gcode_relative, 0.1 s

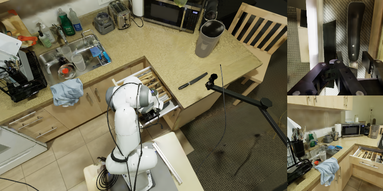R 350 -272 -107, -6 4 -100, 99 15 -5, 38. Camera -143 -4 1306, 42 -18 -89, -39 -92 0

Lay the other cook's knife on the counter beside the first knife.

G91 G1 X0.2 Y-0.3 Z0.6 A0.0 B0.0 C0.0 S38.5
